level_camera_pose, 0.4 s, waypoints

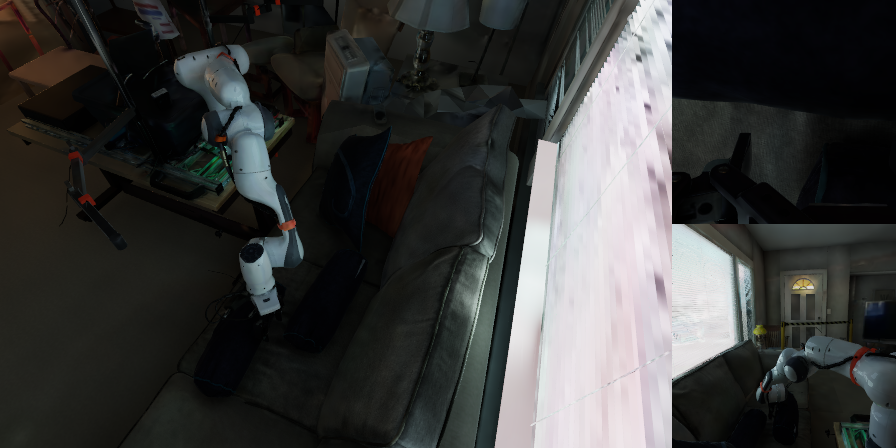R -213 1197 520, 7 96 -27, 36 22 90, 88. Camera 1449, 0 77 64, 100 0 0
R447799380507596473536522590088

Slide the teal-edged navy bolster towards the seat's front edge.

R437805385506598479521519596088
